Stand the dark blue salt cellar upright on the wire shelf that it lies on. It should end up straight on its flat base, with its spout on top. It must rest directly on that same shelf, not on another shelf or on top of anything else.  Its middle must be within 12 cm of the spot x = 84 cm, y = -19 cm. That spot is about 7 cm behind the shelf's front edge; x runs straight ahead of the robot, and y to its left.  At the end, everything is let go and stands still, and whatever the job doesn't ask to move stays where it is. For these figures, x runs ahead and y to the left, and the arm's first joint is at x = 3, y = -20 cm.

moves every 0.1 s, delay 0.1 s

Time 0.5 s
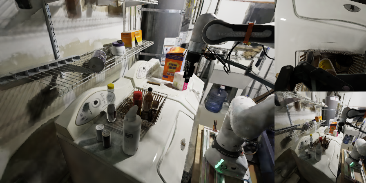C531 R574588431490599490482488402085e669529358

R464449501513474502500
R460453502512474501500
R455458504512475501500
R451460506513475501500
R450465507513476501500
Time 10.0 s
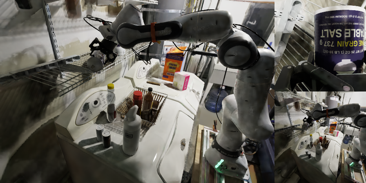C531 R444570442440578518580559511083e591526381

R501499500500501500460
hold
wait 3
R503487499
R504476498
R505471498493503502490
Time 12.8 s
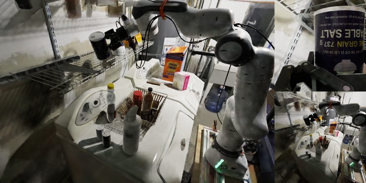C531 R448552451415548480539535415083e595526389

R502500516477513511490
R501502516477514511490
R501504516477514511490
R501506513483512508490
R501506511489509506490
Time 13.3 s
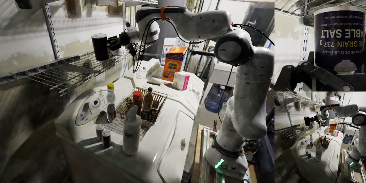C531 R447555455408532479525510404083e596526390

R501505510494507504490
R500503510496506504490
R500503511498505503490
R500504511498505503490
R500503511499505503490
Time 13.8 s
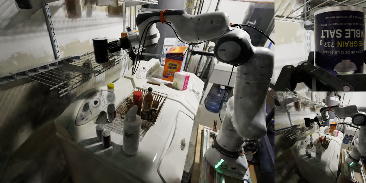C531 R447558456406529480521502402083e595526390

R501501510500504503490
R501499510501504503490
R501497509501504503490
R501496509502504503490
R501496509502504503490
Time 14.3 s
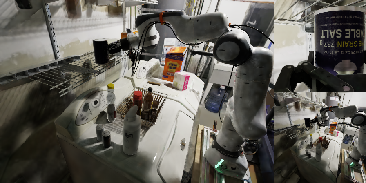C531 R447560456406528481520500402083e595526391

R501496509502504503490
R502496507502502503490
R502497504
R502498501
hold
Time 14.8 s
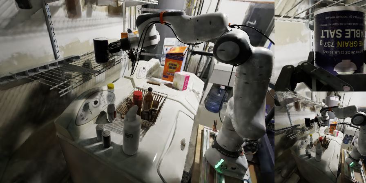C531 R447559459405526484517501402083e595526391

R501499498
R501499498
R501499499
hold
hold
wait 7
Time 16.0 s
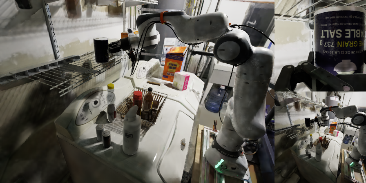C531 R447559459405526484517502402083e595526391

R500503500
R500506500
R500507500
R500508500
R499509500
R499508500
R499509500
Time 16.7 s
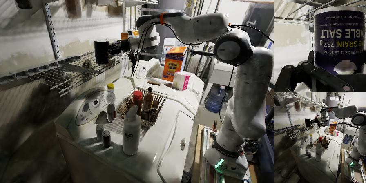C531 R448561458405526484517502402083e595526391

R498509500
R498508500
R498511500
R498514500
R498515500
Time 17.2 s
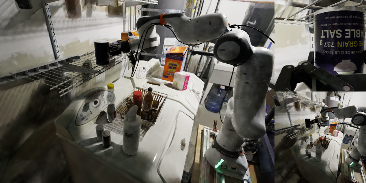C531 R448562459404525484517502401083e595526391

R498515500
R498515500
R498515500
R498515500
R498515500
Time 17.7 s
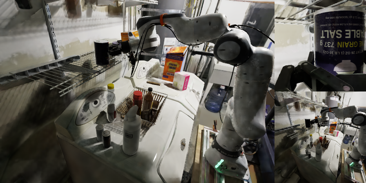C531 R448562458404524484517502401083e595526391

R500500500500500500490
hold
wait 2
R500500500500500500514
hold
hold
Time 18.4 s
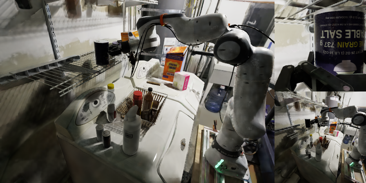C531 R448562458404524484517502401084e595526391

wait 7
R509498502
R518497503
R531494504
R542491503
R546489501
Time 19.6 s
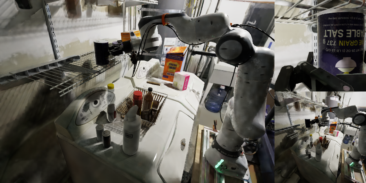C531 R452562461404523486515502401085e598525391

R539492498
R535494496500497498500
R530496495500497498500
R526497496500497498500
R524498497500498498500
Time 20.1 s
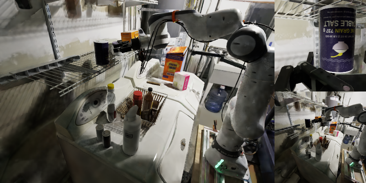C531 R463557463403522486515503401085e606521388

R521499497500498498500
R518500496500497498500
R516500496500497498500
R516500497500497497500
R515500498499498497500
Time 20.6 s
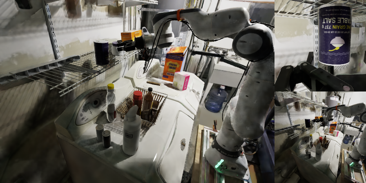C531 R468555463403522486515503401085e611520387

R515500498499498498500
R512501497499498498500
R509502497499498498500
R507503497499498497500
R506504497499498497500
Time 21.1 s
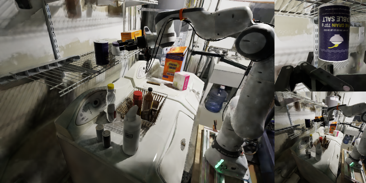C531 R471554463403522486515503401085e613519386

R506504497499498497500
R505504497498498498500
R505502498498498498500
R503501498
hold
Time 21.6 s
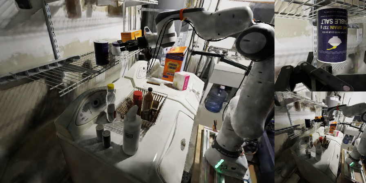C531 R472555463404523485516503401085e613519386

R499499498
R498500498
hold
hold
hold
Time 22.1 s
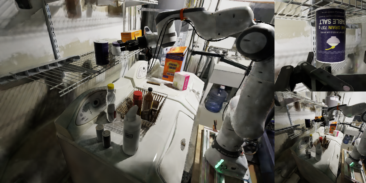C531 R473555462404524484517502402085e613519386

hold
hold
hold
hold
hold
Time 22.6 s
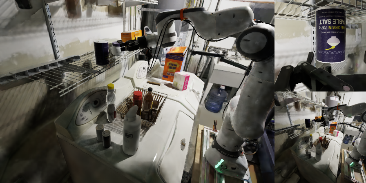C531 R473555462404524484517502401085e613519386

hold
hold
hold
hold
hold
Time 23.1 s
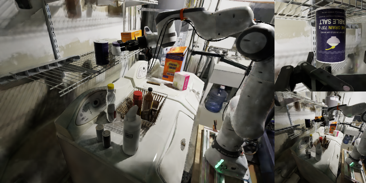C531 R473555462404524484517502401085e613519386

hold
hold
hold
hold
hold
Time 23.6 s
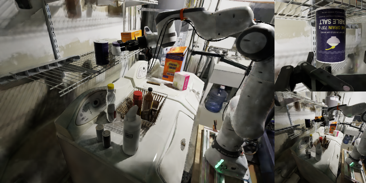C531 R473555462404524484517502402085e613519386

done
